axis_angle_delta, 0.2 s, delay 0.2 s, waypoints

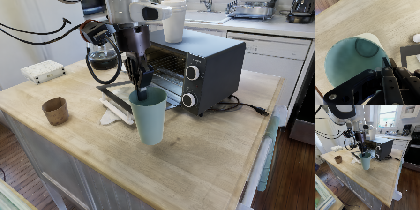R 373 -277 153, -6 -10 -99, 51 85 -11, 4. Camera 20 -559 406, 70 47 -54, 53 -85 -4

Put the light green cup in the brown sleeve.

position: 0.0 1.2 0.3; rotation: 0.41 0.42 0.81 0.7; gripper: 0.0
